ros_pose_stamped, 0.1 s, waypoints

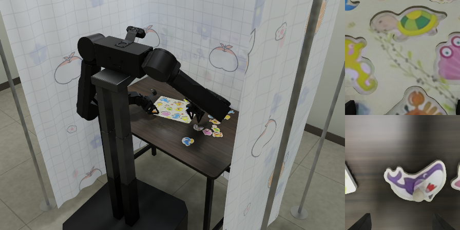R 443 -221 60, -3 -1 -100, -17 -98 1, 49. L 459 80 19, 60 -39 -69, -56 -83 -1, 81. Base. Camera -1028 -970 1217, 70 43 -56, 53 -85 0
right_pose: {position: {x: 0.4429, y: -0.2206, z: 0.0599}, orientation: {x: 0.996, y: -0.087, z: -0.013, w: 0.006}}
right_gripper: {position: 0.0494}
left_pose: {position: {x: 0.4588, y: 0.0798, z: 0.0189}, orientation: {x: 0.880, y: -0.269, z: 0.377, w: 0.108}}
left_gripper: {position: 0.0806}
base: {forward: 0.0000, left: 0.0000, turn_left: 0.000}

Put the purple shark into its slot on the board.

right_pose: {position: {x: 0.4281, y: -0.2373, z: 0.0493}, orientation: {x: 0.997, y: -0.071, z: -0.002, w: 0.002}}
right_gripper: {position: 0.0504}
left_pose: {position: {x: 0.4507, y: 0.0827, z: 0.0094}, orientation: {x: 0.886, y: -0.270, z: 0.362, w: 0.107}}
left_gripper: {position: 0.0805}
